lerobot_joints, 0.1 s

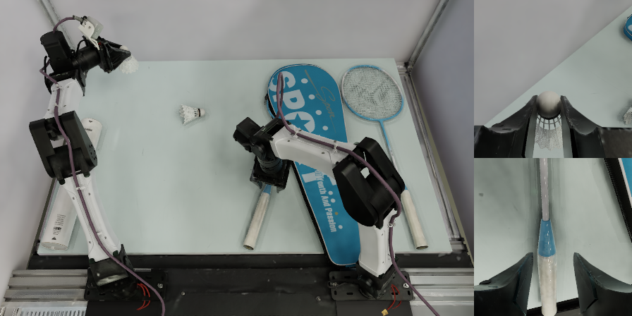R joints 44 112 81 -57 14 62, 261 -67 47, 20 -14 -97, -31 -95 7, 45. L joints 18 139 118 9 62 13, 633 358 201, 71 -70 -9, -70 -71 -5, 23. Camera -183 3 947, 51 2 -86, 0 -100 -2
{"right_j1.pos": 43.8, "right_j2.pos": 111.5, "right_j3.pos": 81.0, "right_j4.pos": -57.1, "right_j5.pos": 13.8, "right_j6.pos": 61.5, "right_grip.pos": 53, "left_j1.pos": 18.2, "left_j2.pos": 138.6, "left_j3.pos": 118.0, "left_j4.pos": 8.8, "left_j5.pos": 62.2, "left_j6.pos": 13.2, "left_grip.pos": 26}

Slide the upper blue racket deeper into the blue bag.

{"right_j1.pos": 47.4, "right_j2.pos": 107.0, "right_j3.pos": 76.7, "right_j4.pos": -55.8, "right_j5.pos": 12.0, "right_j6.pos": 66.9, "right_grip.pos": 53, "left_j1.pos": 18.2, "left_j2.pos": 138.6, "left_j3.pos": 118.0, "left_j4.pos": 8.8, "left_j5.pos": 62.2, "left_j6.pos": 13.2, "left_grip.pos": 14}
